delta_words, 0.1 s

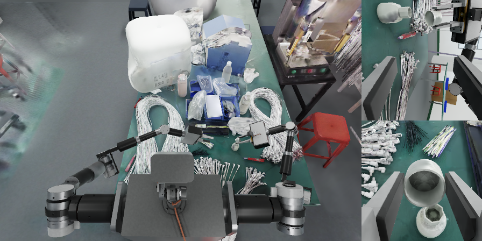R 366 1162 619, -82 57 1, 1 0 100, 29. L 174 1142 610, 95 29 -7, 29 -96 -4, 43. Camera 1301, 0 84 55, 100 0 0

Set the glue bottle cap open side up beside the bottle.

R right 9 down 3 away 3 tipright 6 close 5 L left 14 tipaway 1 cw 1 tipleft 3 open 1
